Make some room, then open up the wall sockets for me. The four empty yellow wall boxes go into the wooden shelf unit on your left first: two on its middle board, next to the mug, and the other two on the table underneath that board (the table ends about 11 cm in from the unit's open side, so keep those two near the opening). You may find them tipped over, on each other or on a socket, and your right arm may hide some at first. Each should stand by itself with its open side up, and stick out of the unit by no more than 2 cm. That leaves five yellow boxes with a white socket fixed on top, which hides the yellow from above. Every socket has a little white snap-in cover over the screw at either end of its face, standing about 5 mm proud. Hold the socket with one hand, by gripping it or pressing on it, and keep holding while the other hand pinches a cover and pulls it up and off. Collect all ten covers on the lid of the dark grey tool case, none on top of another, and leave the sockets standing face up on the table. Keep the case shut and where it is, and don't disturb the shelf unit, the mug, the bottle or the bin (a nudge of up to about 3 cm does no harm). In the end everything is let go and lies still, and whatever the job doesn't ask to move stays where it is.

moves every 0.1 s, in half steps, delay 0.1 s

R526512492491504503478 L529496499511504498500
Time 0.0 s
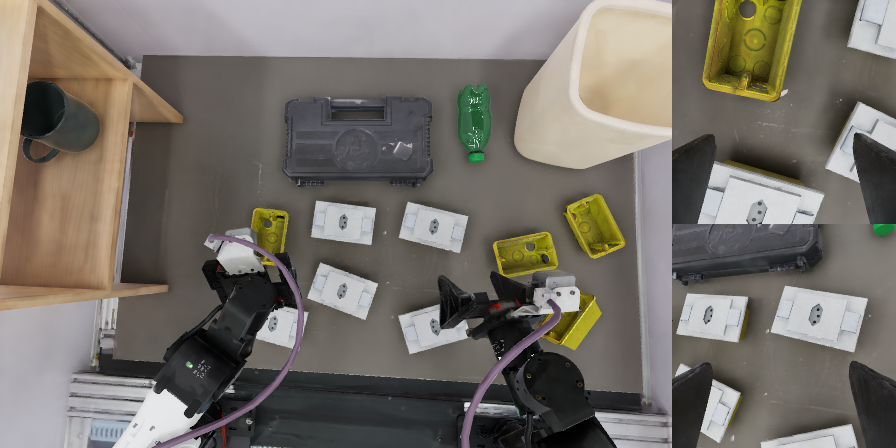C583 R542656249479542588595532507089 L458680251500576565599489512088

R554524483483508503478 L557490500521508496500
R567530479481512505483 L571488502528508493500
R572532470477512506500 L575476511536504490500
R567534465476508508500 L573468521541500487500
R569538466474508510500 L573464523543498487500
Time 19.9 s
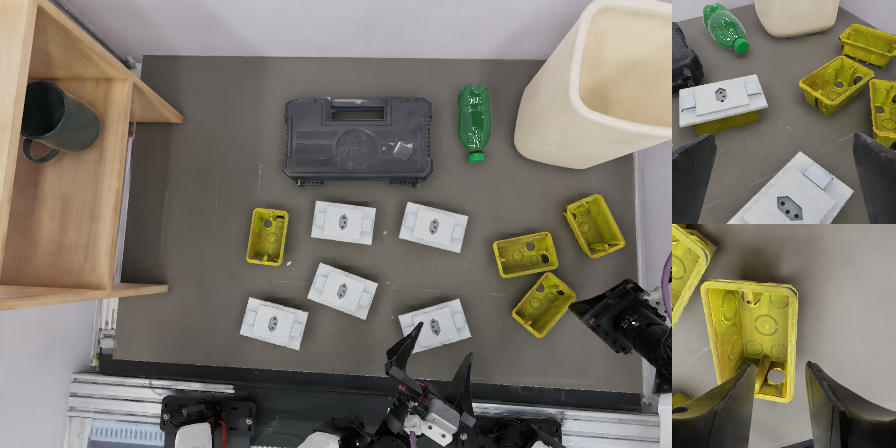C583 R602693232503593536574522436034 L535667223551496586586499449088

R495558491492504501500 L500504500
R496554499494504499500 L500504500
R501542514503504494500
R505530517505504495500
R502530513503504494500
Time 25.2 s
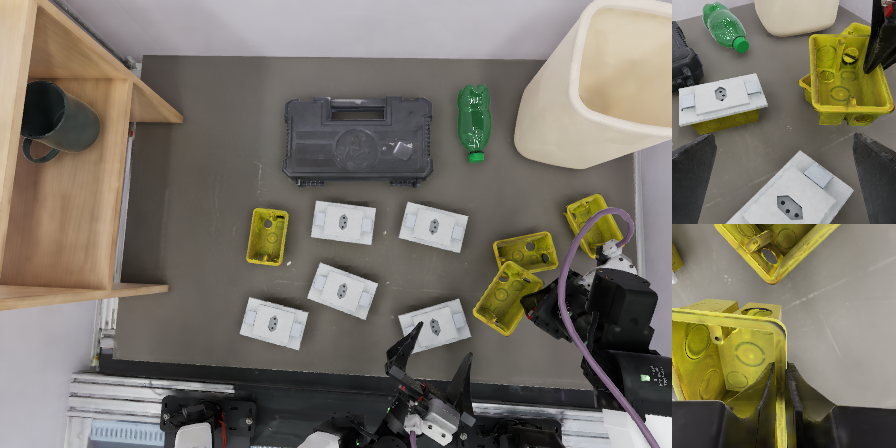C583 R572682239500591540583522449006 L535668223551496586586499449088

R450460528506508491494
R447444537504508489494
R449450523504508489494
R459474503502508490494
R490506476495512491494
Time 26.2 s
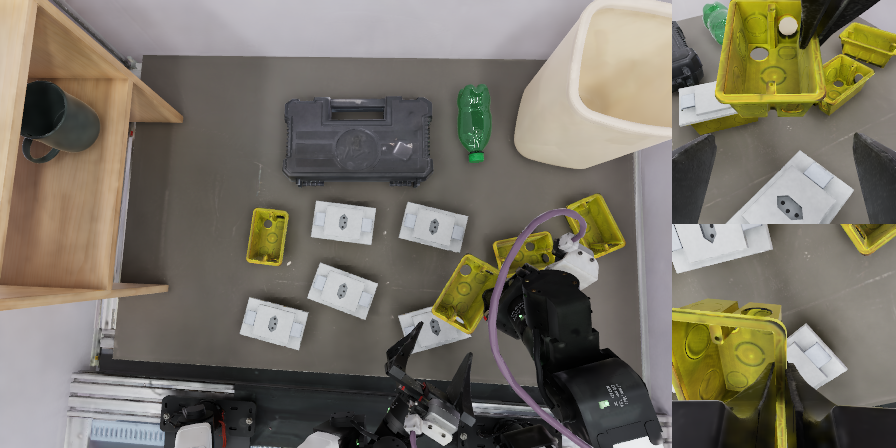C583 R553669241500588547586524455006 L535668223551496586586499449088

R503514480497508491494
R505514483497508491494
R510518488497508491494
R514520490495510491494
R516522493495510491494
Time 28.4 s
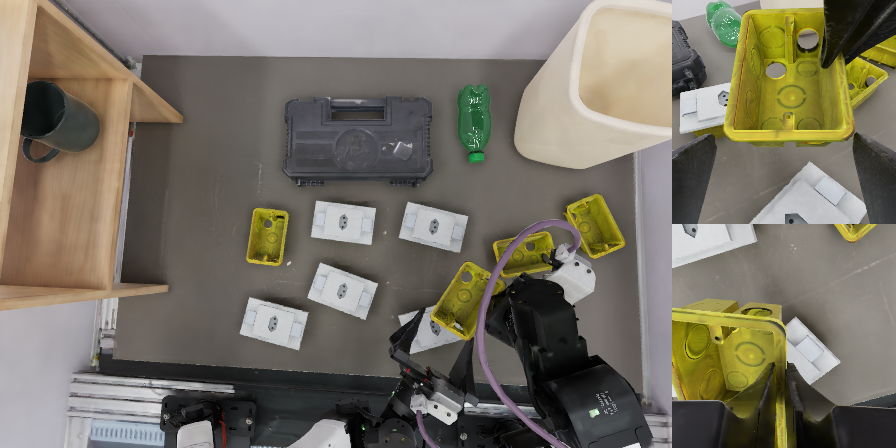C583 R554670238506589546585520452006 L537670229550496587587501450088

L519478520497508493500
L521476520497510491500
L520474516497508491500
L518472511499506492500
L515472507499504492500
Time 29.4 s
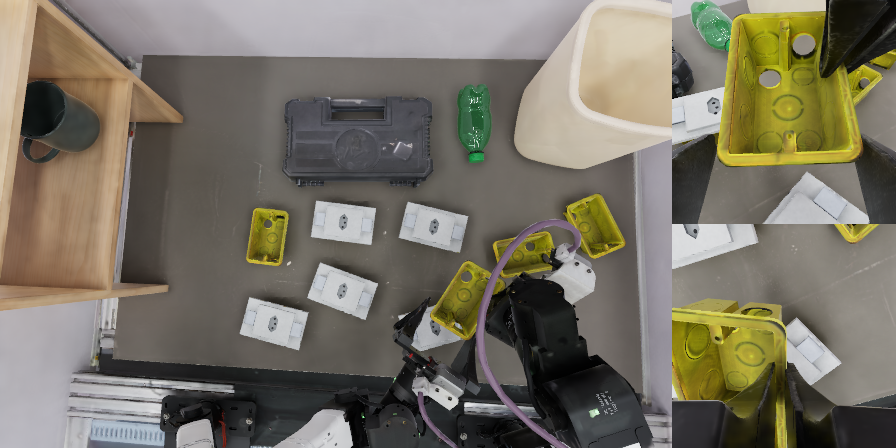C583 R554670239506588546585520452006 L539671232554497584584499446088

L504482503
L500490502
L498492500
L498492500
L500492500
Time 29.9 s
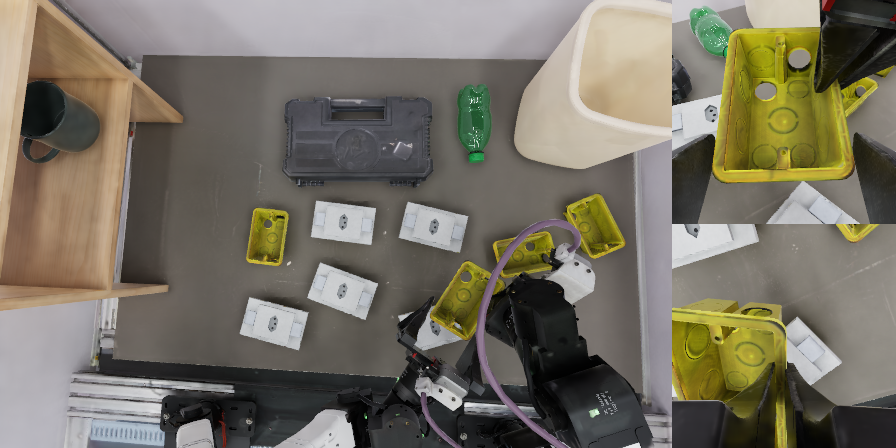C583 R554670238505589546585520452006 L540669233554497584584498446088

L500490500
L500490500
L500492500
L498492500
L498492500
L498492500
L500494500
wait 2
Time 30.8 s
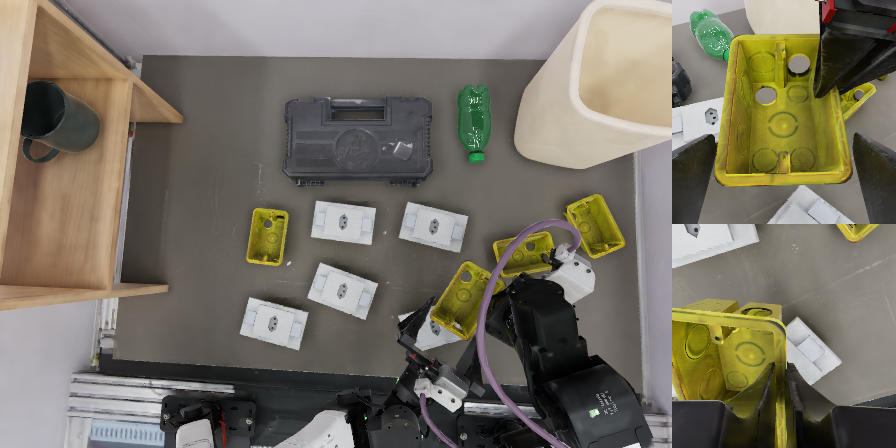C583 R554670238505589546585520452006 L540668233554496584584497446088

hold
L500502500500500500460
L500502500500500500460
L500502500500500500460
L500502500500498500460
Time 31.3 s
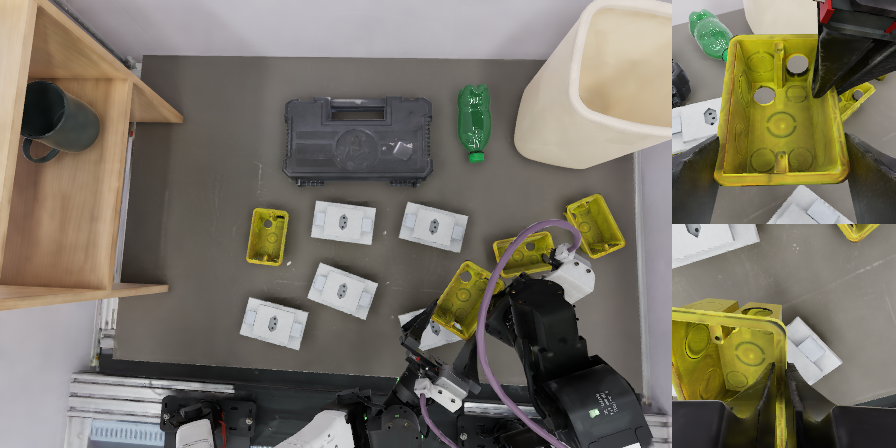C583 R553670239505589546585520452006 L540668233554496584584497445075

L500502500500498500460
L500502500500498500460
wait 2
R502500500500500498528
R502500500500500498528
R502500500500500498526
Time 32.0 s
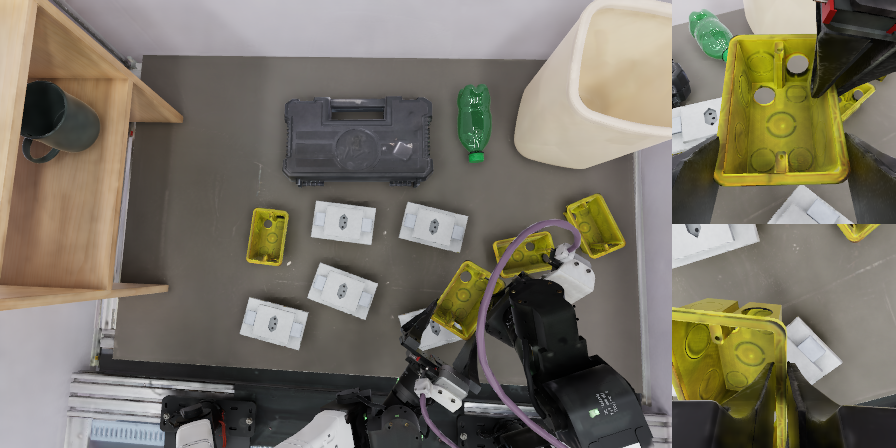C583 R553670239505589546585520452020 L540668233554496584584497445075

hold
L500504500
hold
L500504498
R503472492 L500504498
R505444483500502500500 L500504498
R506420477 L500504500
R534424467498518502500
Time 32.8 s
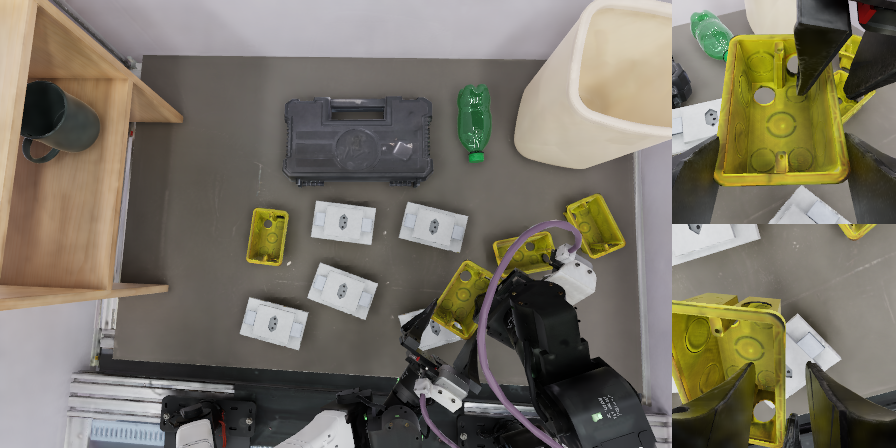C583 R553665238504588547586521453034 L540667233554496584584497446075

R563448456491532505500
R565478455487534504500
R559494464487532504500 L478506510491488503490
R539502474491524505500 L453510522481474503490
R533506484493520507500 L430506538477464504490
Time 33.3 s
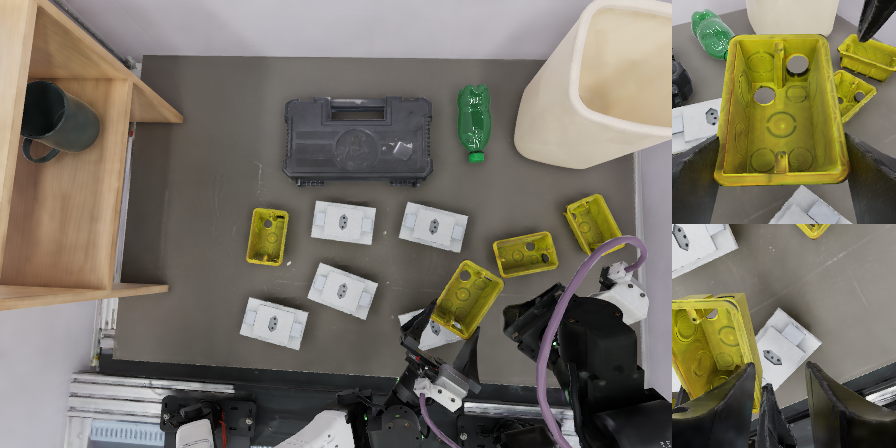C583 R562659234510589545579521442034 L540668233552497585585496447075

R533512486493520507500 L414490552475458502490
R527518486491516506500 L413468558480460498490
R520524489491514506500 L406460559482458497490
R517524495492514509500 L403466552482460497490
R517524497492514509500 L405476544482462501490
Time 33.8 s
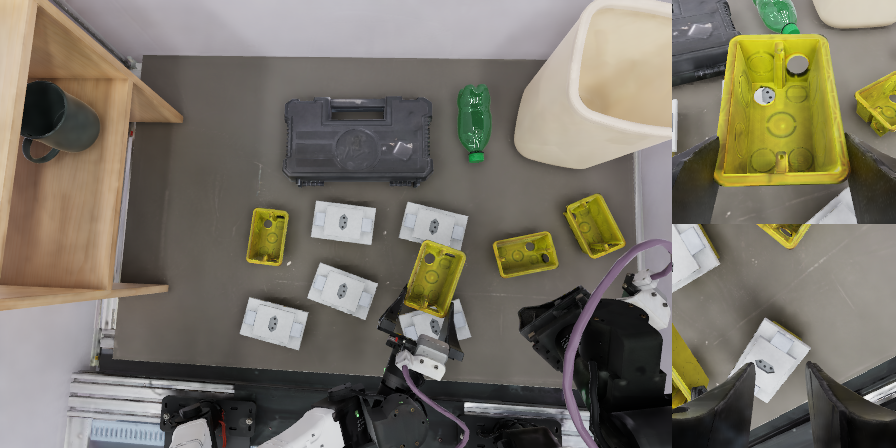C583 R568661233514590542572520434034 L526668242531510594595493469075

R518522503494514509500 L398476539484460501490
R515522509497512508500 L394472536484460501490
R516524513499512508500 L389472533486458501490
R514526515497512508500 L383470528487458502490
R513526517496514509500 L380470525489458502490
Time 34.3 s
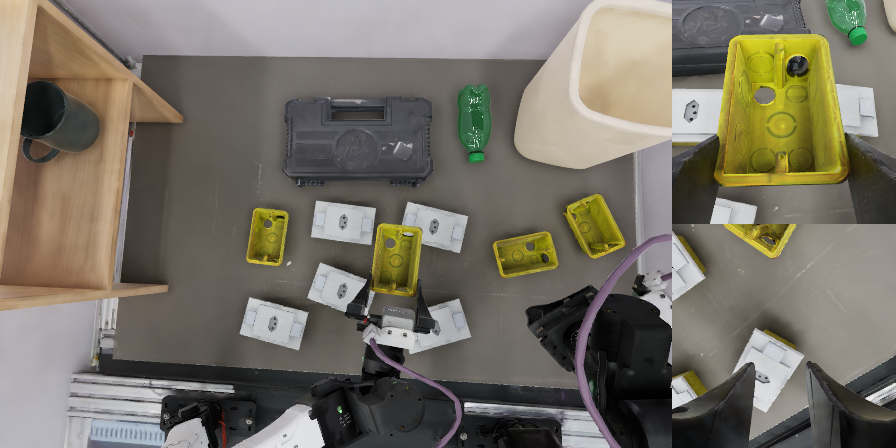C583 R572664233516590540567520428034 L511665250511519598599491491075

R513526517496514509500 L376470521489458502490
R510524514497510508500 L400474513493466503490
R508526514497512508500 L399472510493466503490
R507526516497512508500 L395474506495464505490
R511528518496514509500 L381470507495460505490
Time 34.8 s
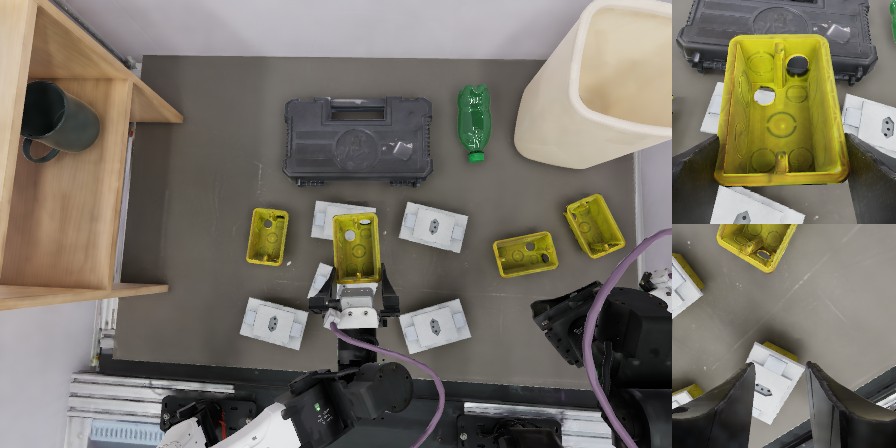C583 R574666235517590539564521426034 L498662253495525597599491507075

R509526516494512509500 L395468506497466504490
R509526516496512509500 L390466503499466504490
R507526516496512509500 L386466500499464506490
R511530518496514509500 L376464500499462508490
R507526516494514509500 L392466499501466508490
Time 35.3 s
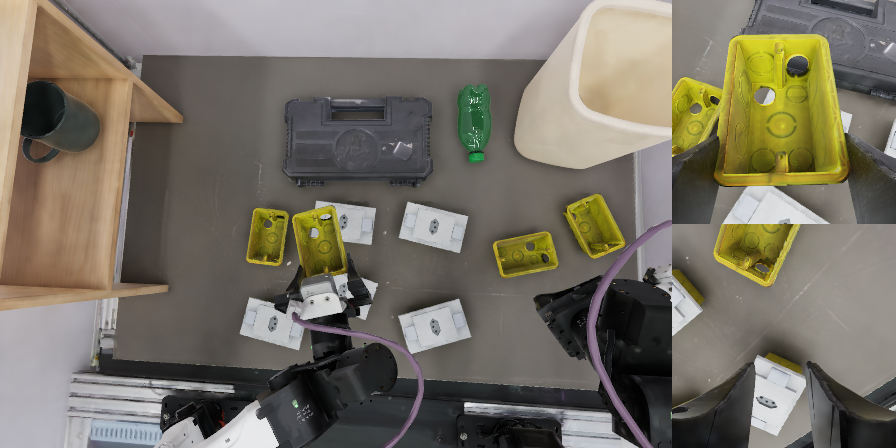C583 R577669237517591538560521423034 L483659255479528594597491525075

R507528516496514509500 L390466493501466508490
R507528516496514509500 L386464490501466508490
R511530516496516509500 L374460490502462511490
R509526516497514508500 L388462490502468511490
R509528516496514509500 L389460486504468513490
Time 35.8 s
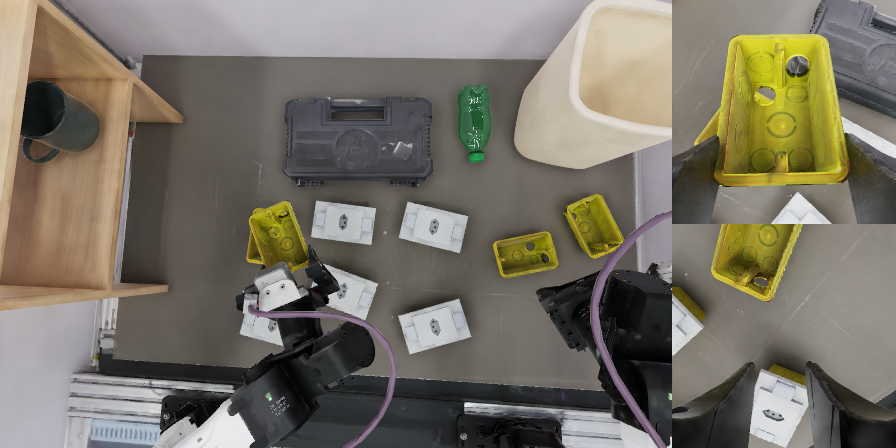C583 R579672239518591536555521419034 L468655257463531588591492541075

R509528516496514509500 L387460484504468513490
R511530516496516509500 L375458484503464515490
R508528514494514509500 L391460485504468513490
R508528514496514509500 L392458481505468515490
R510528514497514508500 L390458478505468515490
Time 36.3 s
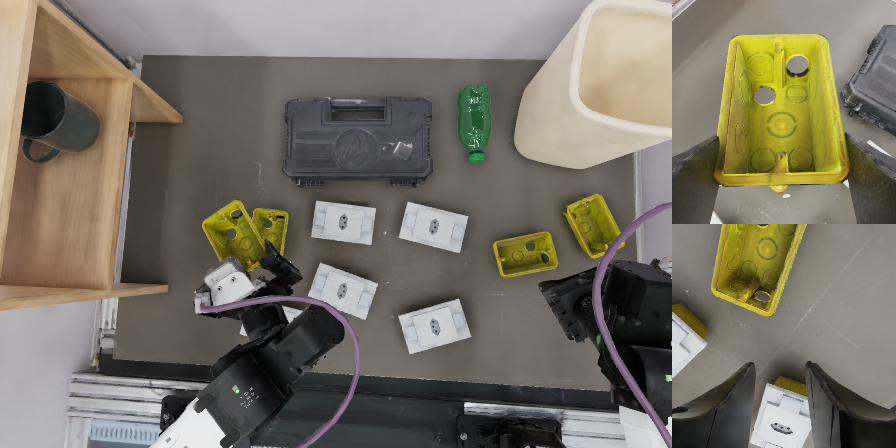C583 R581675242519592535551521416034 L453652257449531580583493555075

R512530514497516508500 L376456476505464517490
R508528512497514508500 L392456477505470517490
R510528512496514509500 L393452473507470518490
R512530512497514508500 L394452469507470519490
R514532515494516509500 L382450467504466521490
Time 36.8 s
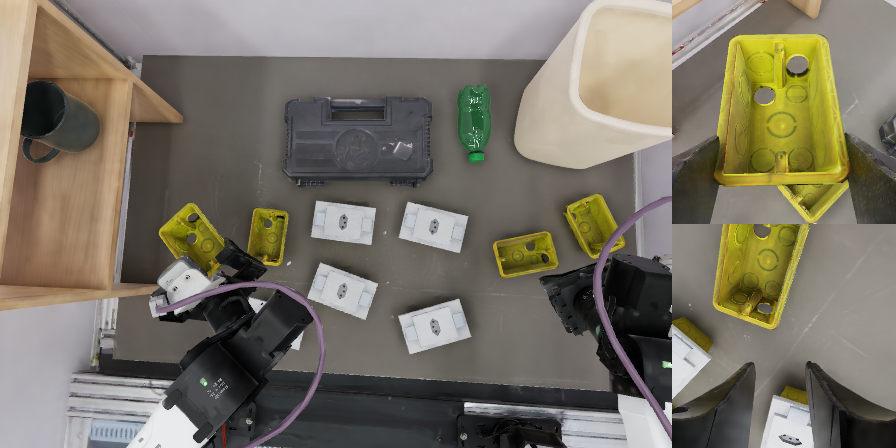C583 R583678244520592534546522414034 L438648256436529571573494568075

R510530510494514509500 L398454468505472519490
R510530510494514509500 L400452466504472521490
R510528510497516508500 L399454464506470523490
R512532512497516508500 L385454461504464525490
R508530510497514508500 L405458465504470525490
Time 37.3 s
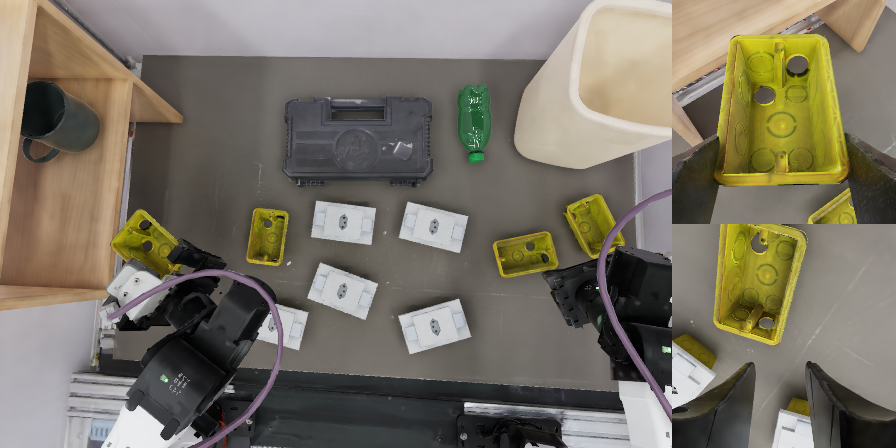C583 R585681246520592532541522412034 L423644253424525560561495579075

R512536510496516509500 L408470482502466523490
R516540511496520509500 L409478500500458522490
R516546511496520509500 L398492514498450520490
R514548513494522509500 L398504525497448520490
R510540510496518509500 L419512512493460517490
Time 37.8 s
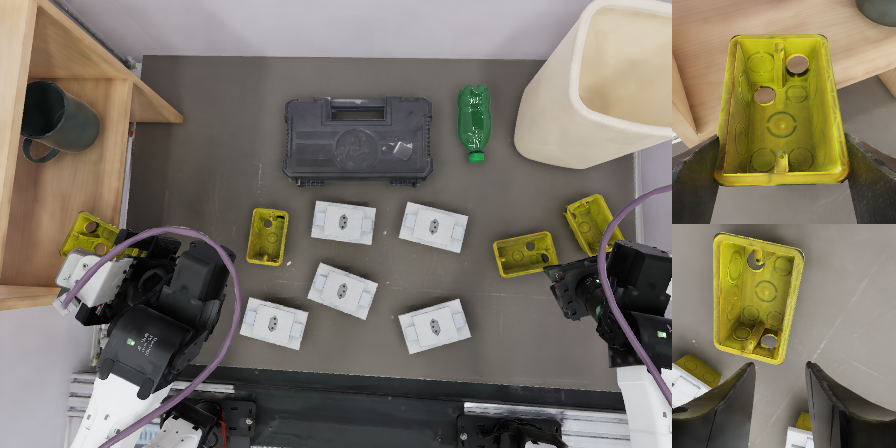C583 R587686248521593530535522409034 L407642256411521540540494592075

R510536510497518508500 L425504499495468517490
R509532506497516508500 L431496490495474515490
R508532503497516508500 L433494486495478515490
R508532501497514508500 L441494490493482515490
R508530499497514508500 L450494493493486515490
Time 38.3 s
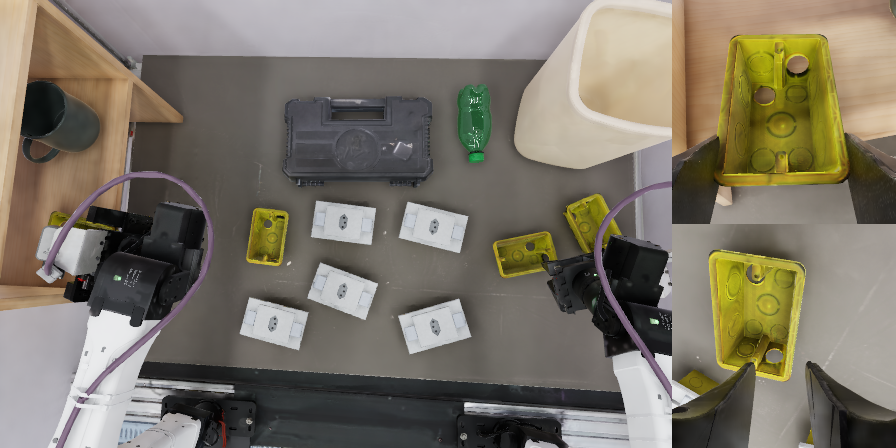C583 R588689250521593529529522407034 L395647259405521522521495598075

R506524499497512506500 L467494492491490517490
R504524499495510505500 L471498491489492516490
R505526497495510505500 L476504488487494516490
R505528497495512507500 L472502485489492516490
R505530495495512507500 L471506483489492516490
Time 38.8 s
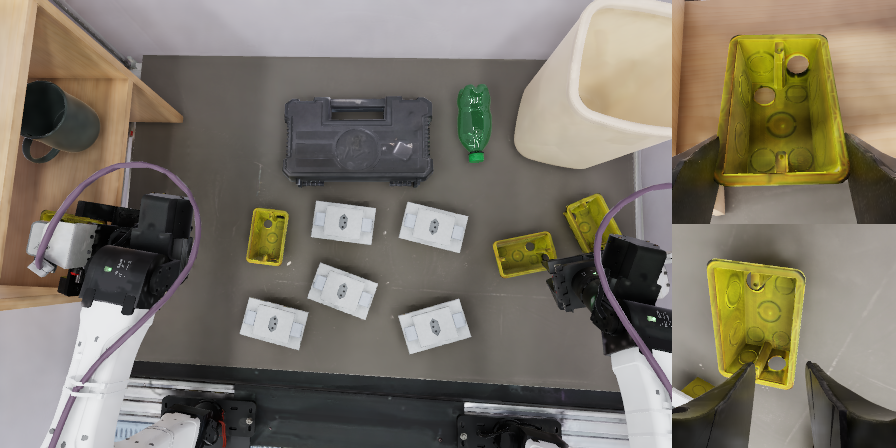C583 R589691251522593529526523406034 L391648261404521518517493598075

R505528495495512507500 L471510479485492516490
R505528495495512505500 L473514479485494516490
R503524496495510505500 L477512480483494513490
R503522496495508505500 L481512478483496513490
R503518494495508505500 L484510477484496509490
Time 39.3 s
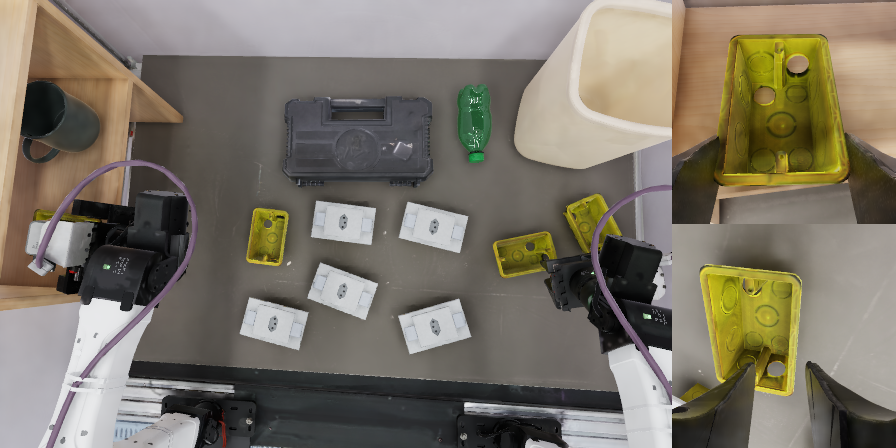C583 R589693251522594528523523406034 L389649261403518516515492599075

R503518494495508505500 L486510477482496509490
R503518494493508505500 L486508475482496509490
R503518492493508505500 L486508475484496509490
R503516492495506505500 L488508478484498507490
R501508494497504504500 L491506482487498506490
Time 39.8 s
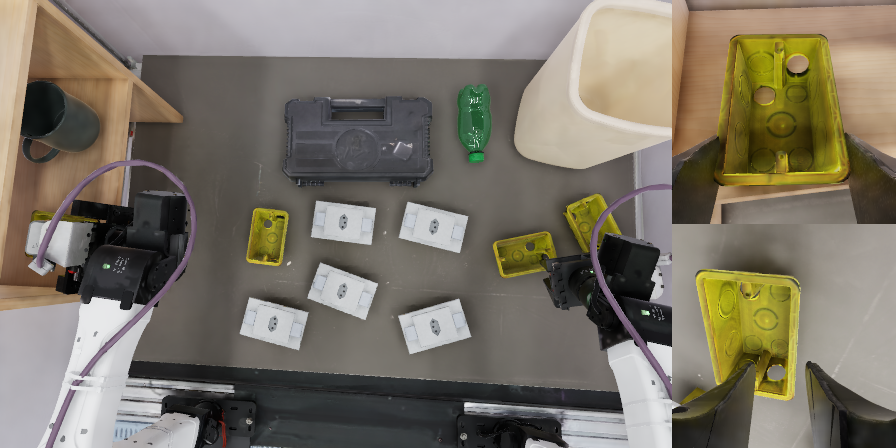C583 R589695251521594526521522405034 L388649261402516515514494599075

R499504496 L496504487491500503490
R496500499 L499502492
R496500499 L501502496
L503502496
L503502496
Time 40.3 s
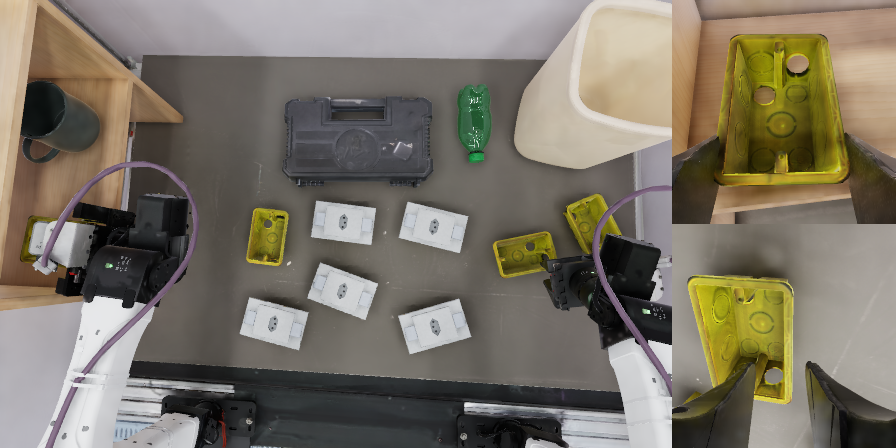C583 R590695250521594525519522404034 L387649259402513514513498599075

hold
hold
hold
hold
hold
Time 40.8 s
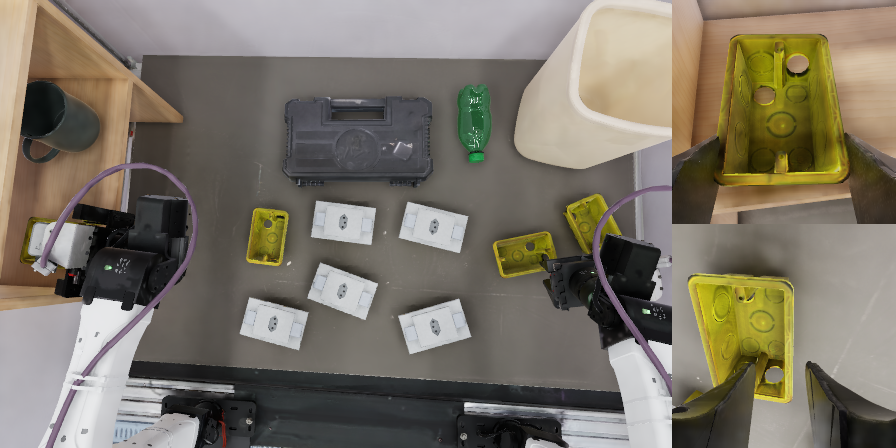C583 R590695250520595526519522404034 L387649259402514514514499599075

hold
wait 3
R502526502 L502502502500500500514
R503550505502500502500 L502502502500500500510
R502564511 L500502502500500500509
R503562519 L499498504
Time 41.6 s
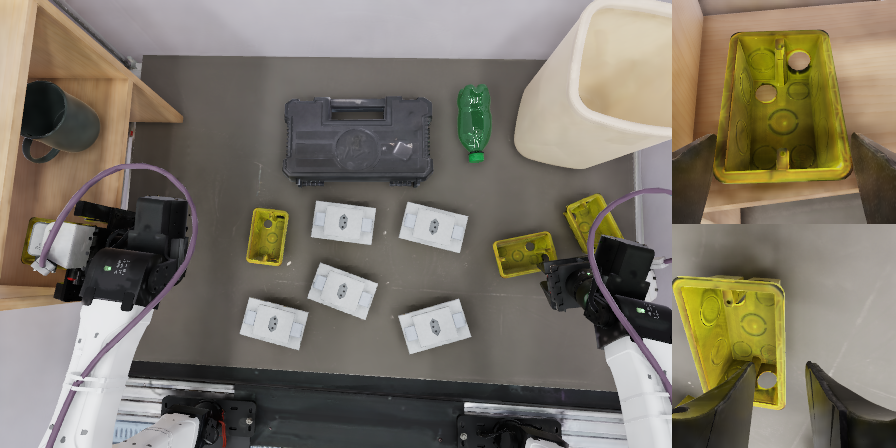C583 R589702248519596522519519404034 L387650258402516514514500599085

R505542529508500499500 L520490502504506503500
R504528533511500498500 L541486499504512503500
R505514529511500498500 L569484498502522502500
R504506523509500497500 L588482497502530500500
R503500517508500499500 L591486500500532498500
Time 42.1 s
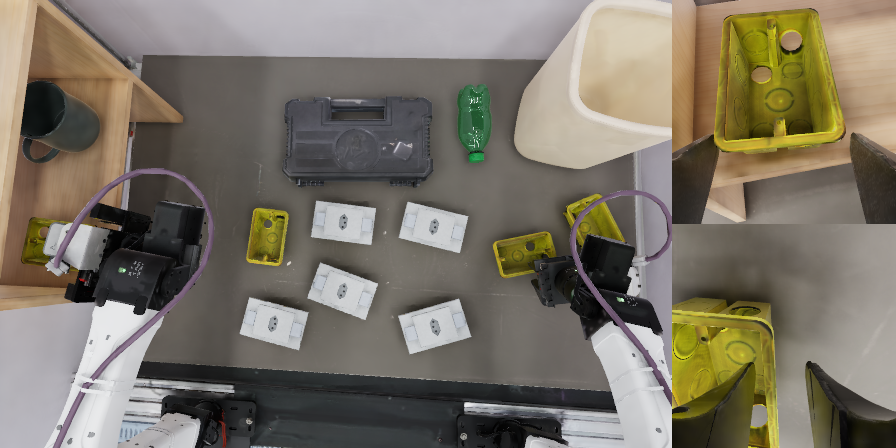C583 R589708250519595523519520404034 L394651258404517521521503598085

R501500514506500499500 L587490501499532494500
R500500512504500499466 L585500501495530493500
R500500510504500499466 L587508503493532493500
R501500508504500499477 L591510502491534494504
R501500504502500498495 L592510498489534496500
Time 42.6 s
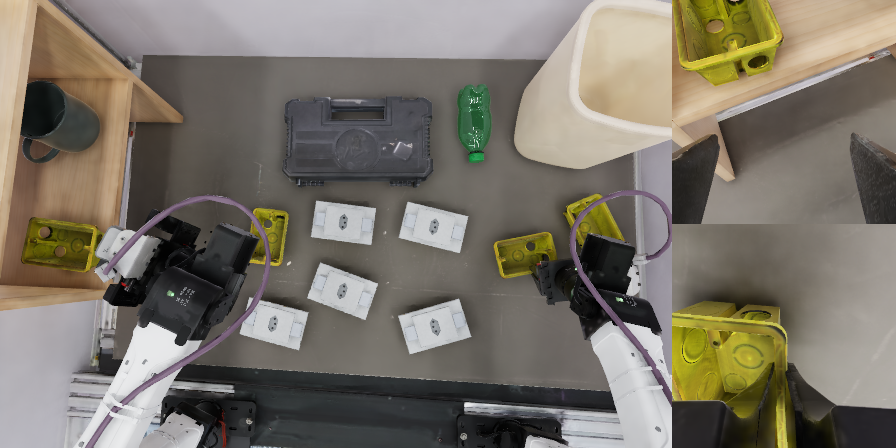C583 R590708252519595525519522404006 L414652259412522543545507589085

R501500504502500498495 L594506498493534495500
R501500504500500498495 L593504500495534495500
L565502501499524496500
L564502503498524498500
L570502504498526498500
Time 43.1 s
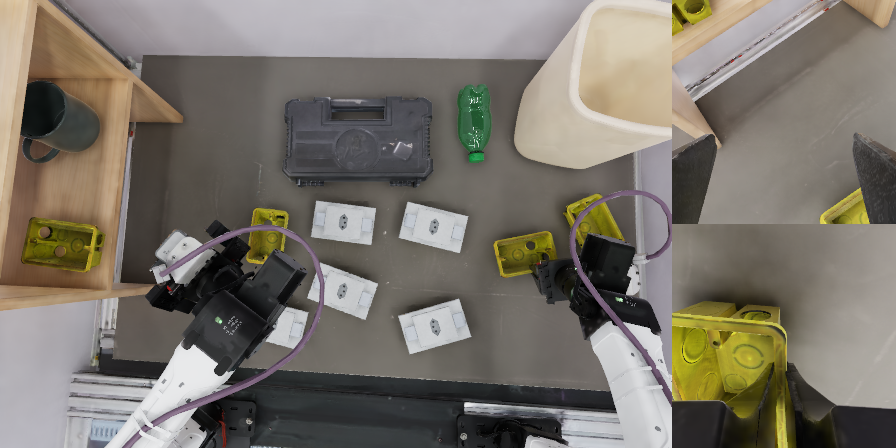C583 R590708252519595526519522404006 L429654258422527557561513578088

L560498505500522498500
R502470500500496500495 L572502505500526498500
R500440502502492500495 L574504507500526498500
R500434502502492502495 L563504509502522498500
R484412511506480503495 L569504510502524498500
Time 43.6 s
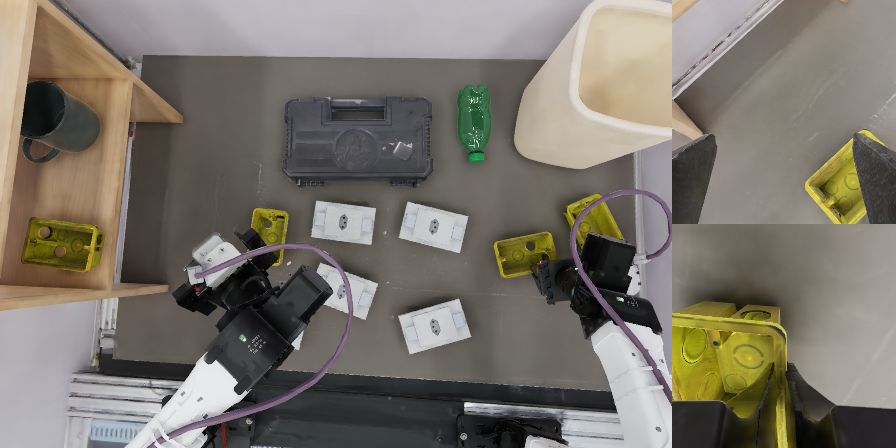C583 R590707252519595525520521404006 L441656258432529567573516567088

R467398516507472505495 L569506512502524498500
R456392517508466510495 L571506513502524498500
R439394522508462512495 L575506511502526498500
R425404521508458512495 L579506512502526498500
R420414518506458511495 L577508514502526498500
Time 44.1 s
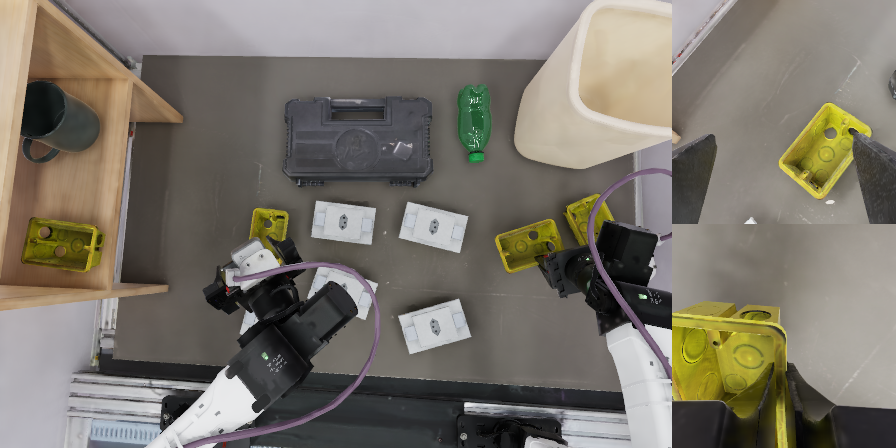C583 R586694257514594531531525408006 L453658258443530576582518554088

R413422521506458513495 L579508514504526499500
R413430523506458513495 L579512514504526501500
R414438525506460513495 L579510514504526501500
R410450527504458513495 L581508514506526501500
R408454528504458513495 L583510515506526501500
